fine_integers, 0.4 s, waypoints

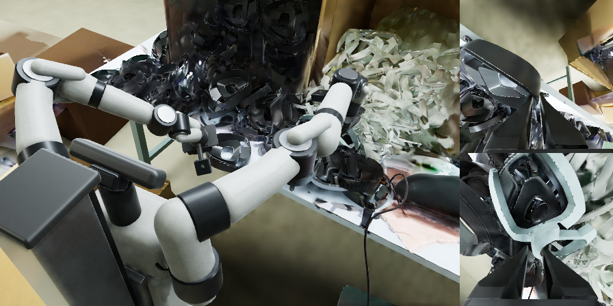R 572 -267 102, -6 9 -99, 95 -29 -8, 25. L 400 78 41, 46 5 -89, -52 82 -22, 11. Camera -304 -370 843, 63 33 -70, 46 -89 0
57207,-26676,10228,-24375,-18069,-76,2540,40046,7788,4083,-8039,25465,-1276,1138

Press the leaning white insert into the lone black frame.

57028,-26702,9922,-24243,-17724,-1331,2584,40047,7792,4094,-8064,25448,-1278,0
